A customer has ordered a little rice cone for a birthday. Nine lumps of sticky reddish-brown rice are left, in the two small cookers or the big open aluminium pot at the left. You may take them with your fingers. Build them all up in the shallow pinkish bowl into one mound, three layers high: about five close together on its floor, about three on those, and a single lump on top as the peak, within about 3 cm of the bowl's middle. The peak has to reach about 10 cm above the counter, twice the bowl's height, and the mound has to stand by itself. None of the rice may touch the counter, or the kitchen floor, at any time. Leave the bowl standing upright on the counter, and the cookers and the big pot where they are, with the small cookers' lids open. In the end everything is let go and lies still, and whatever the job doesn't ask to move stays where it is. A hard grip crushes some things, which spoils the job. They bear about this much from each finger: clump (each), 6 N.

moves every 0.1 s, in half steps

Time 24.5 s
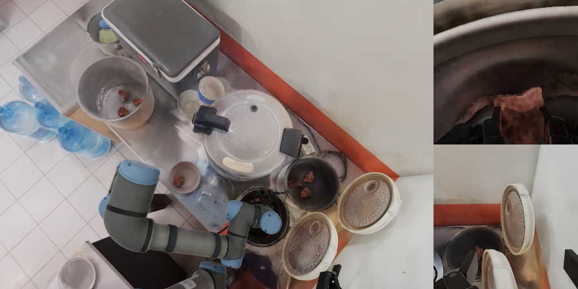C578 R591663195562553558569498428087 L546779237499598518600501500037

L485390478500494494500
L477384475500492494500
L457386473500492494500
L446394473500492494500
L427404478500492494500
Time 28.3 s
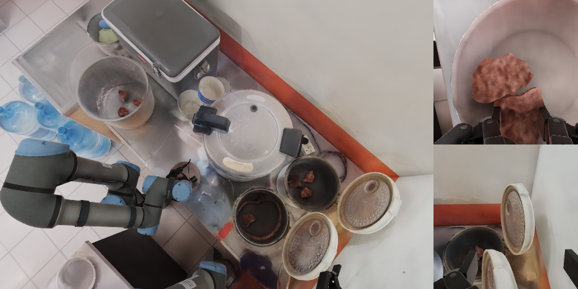C578 R591663195562553558569498428087 L458798262490598514580500560037

L497510500
hold
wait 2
L500500500500500500509
L500500500500500500509
L500498500500500500508
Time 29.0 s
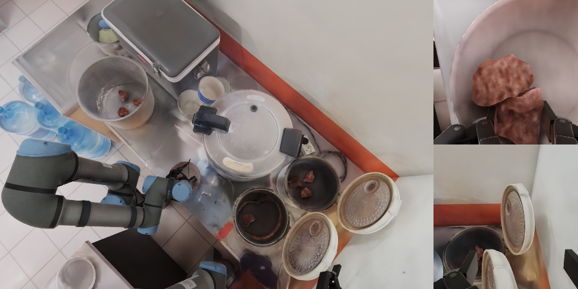C578 R591663195562553558569498428087 L457799262490598514580500560046

hold
L501484501
L503470500
L499438507500508500500
L492418514501516499500
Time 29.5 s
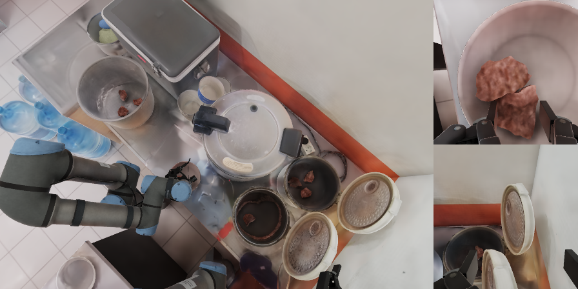C578 R591663195562553558569498428087 L457791262490598515582500558046

L477398536501530499511
L466396550503536497511
L454400569503542497511
L448408575501542496500
L441416582503542497500
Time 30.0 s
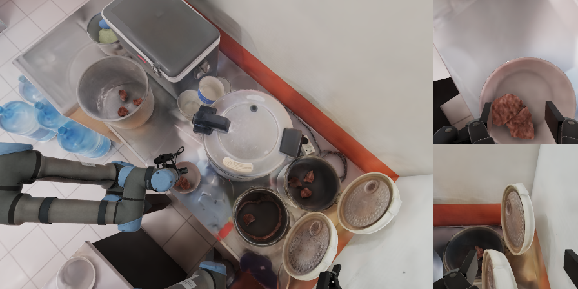C578 R591663195562553558569498428087 L448769276497598518595497530057

L439418582503542497500
L436420582503542497500
L436422582503542497500
L433424582503542497500
L431424581503544497500
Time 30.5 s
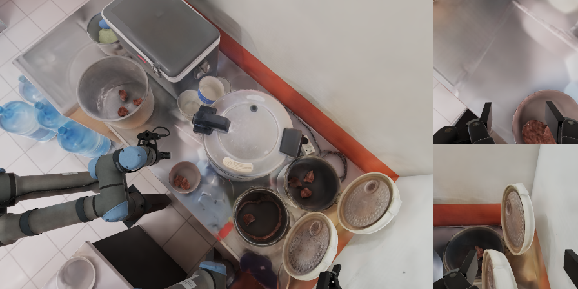C578 R591663195562553558569498428087 L433751295506598520600495497057

L430424580503544497500
L433424580503542497500
L433424580503542497500
L431424578503542497500
L430422577503542497500
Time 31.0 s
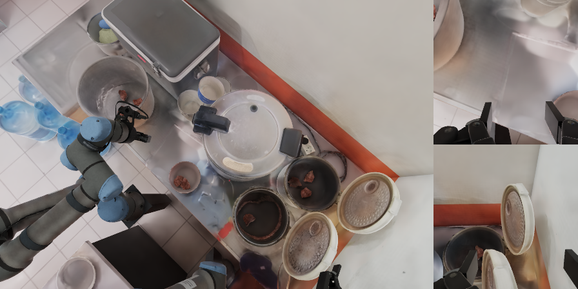C578 R591663195562553558569498428087 L417733313515597519592493463057

L430422577503542497500
L430422577503542497500
L430422574503544497500
L428420573503542497500
L430418571503542497500
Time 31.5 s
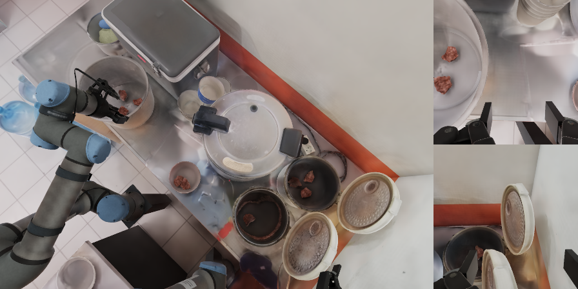C578 R591663195562553558569498428087 L401714330523596514574492433057

L455450545501526499500
L482482519500512500500
hold
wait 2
L500516514500502500500
L501552554499510501500
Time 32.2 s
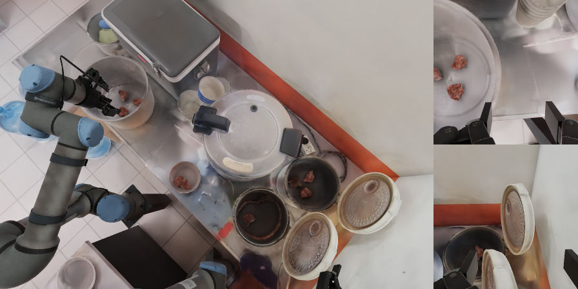C578 R591663195562553558569498428087 L397711336525596513568492427057

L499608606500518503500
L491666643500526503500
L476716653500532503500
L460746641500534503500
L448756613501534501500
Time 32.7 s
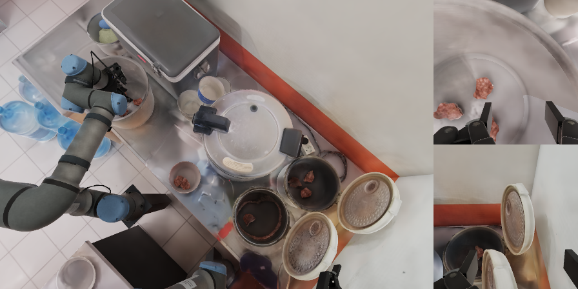C578 R591663195562553558569498428087 L393755367525597507549494413057

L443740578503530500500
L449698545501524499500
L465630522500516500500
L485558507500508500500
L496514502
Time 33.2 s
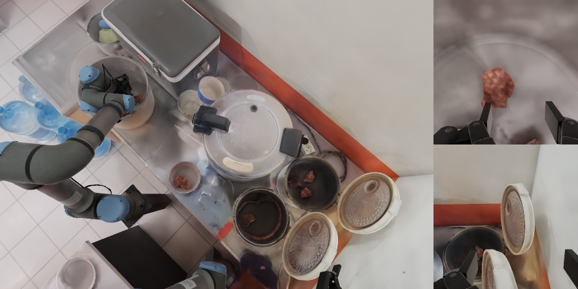C578 R591663195562553558569498428087 L384788376526597505536495407057

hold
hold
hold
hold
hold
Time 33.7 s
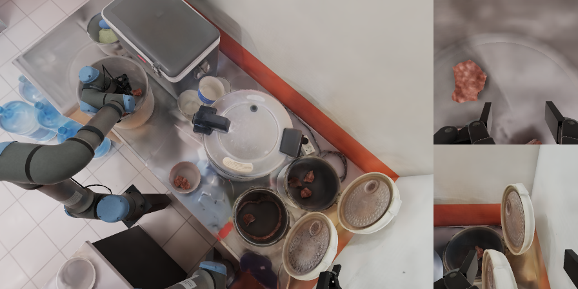C578 R591663195562553558569498428087 L384788376526596505536495407057

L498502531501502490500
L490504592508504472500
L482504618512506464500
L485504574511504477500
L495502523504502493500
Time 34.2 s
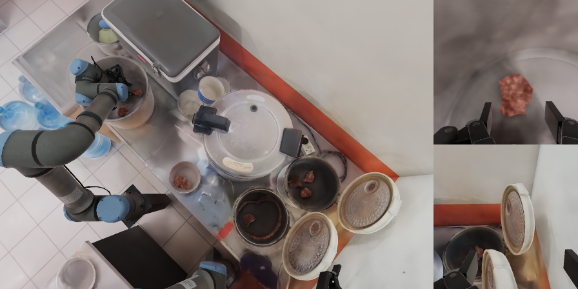C578 R591663195562553558569498428087 L382789391542590509532494406057

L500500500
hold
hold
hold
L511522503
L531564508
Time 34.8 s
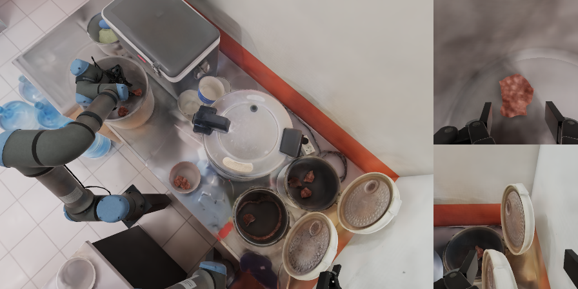C578 R591663195562553558569498428087 L383791392542590509532495406057

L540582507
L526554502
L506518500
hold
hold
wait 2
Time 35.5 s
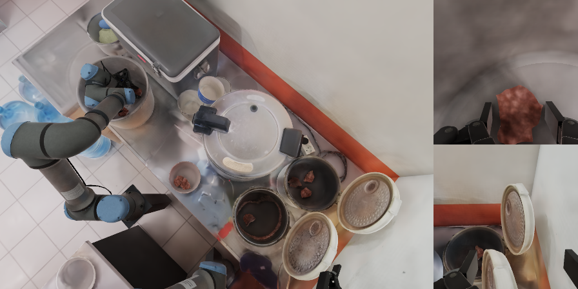C578 R591663195562553558569498428087 L387799392542590509532495406057

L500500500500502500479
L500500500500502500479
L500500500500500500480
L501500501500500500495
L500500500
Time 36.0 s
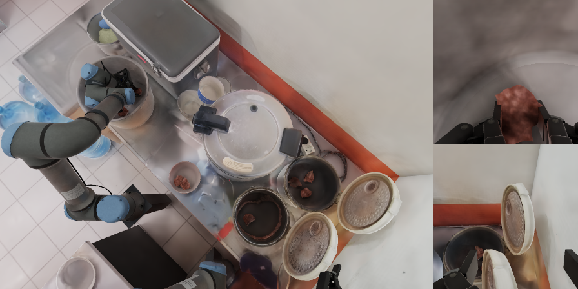C578 R591663195562553558569498428087 L387799392542590509532495405036

L501500499
L497484497
L494468497
L488436492500492500500
L486414489503484500500
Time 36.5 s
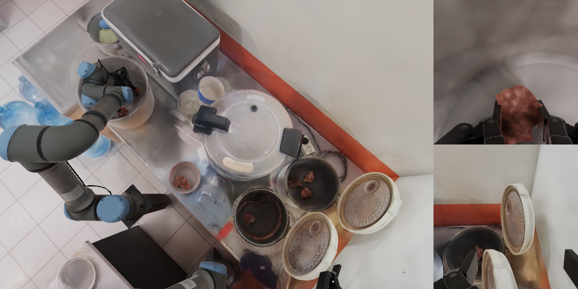C578 R591663195562553558569498428087 L386793391542590510534494406037

L484394474504470498500
L485388461503462497500
L491386445503456497500
L496390438503456497500
L505396428506458497500
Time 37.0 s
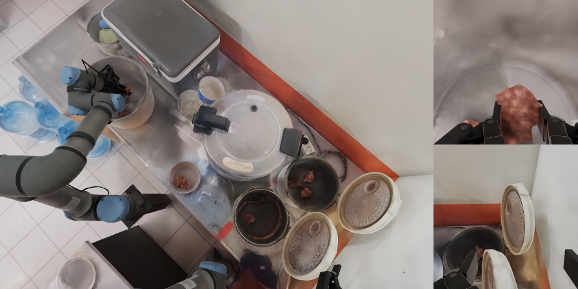C578 R591663195562553558569498428087 L383768380538589524561495421037

L508400425506458497500
L515406418504458498500
L515408415503456497500
L519412410503458497500
L519416410504458496500
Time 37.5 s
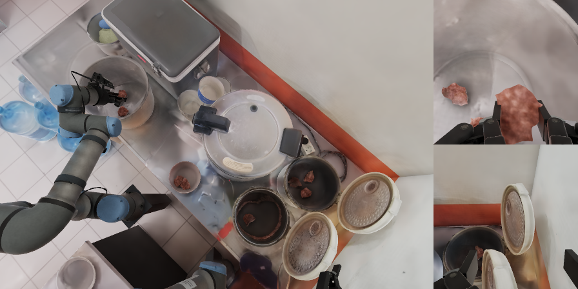C578 R591663195562553558569498428087 L387747361529588538584495446037

L523418409506458497500
L523420409504456496500
L526422406503458497500
L524424405503458497500
L527424404504458498500
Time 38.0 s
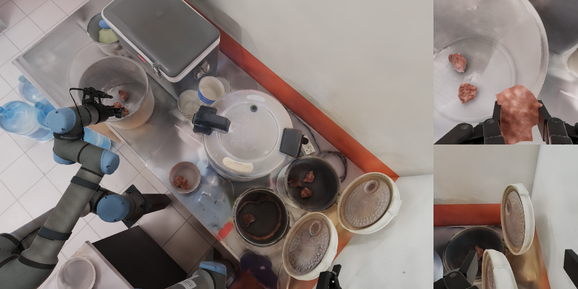C578 R591663195562553558569498428087 L392729339516586548597494478037

L527424404504456496500
L527426404504458496500
L527424404504458496500
L530424404504458498500
L530428410503460497500
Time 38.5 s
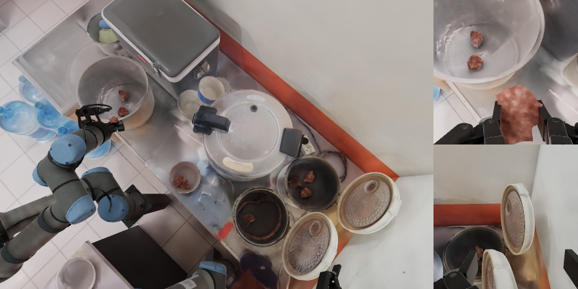C578 R591663195562553558569498428087 L399713317500585553599493512037

L518450440503472497500
L517456444503476497500
L512470461503482497500
L521456446503476497500
L510468460503482497500
